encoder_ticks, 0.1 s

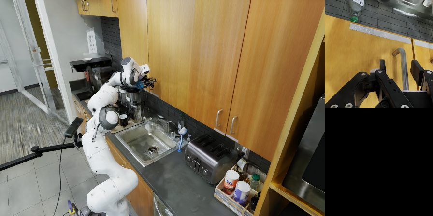R joints -86 -37 105 -68 26 125 12, 597 530 554, 67 20 -71, -30 95 -2, 44. Camera -208 -630 1096, 55 69 -46, 78 -62 0
1074,1626,3242,1269,2342,3472,2190,44

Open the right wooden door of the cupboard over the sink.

1067,1621,3245,1285,2355,3470,2191,44
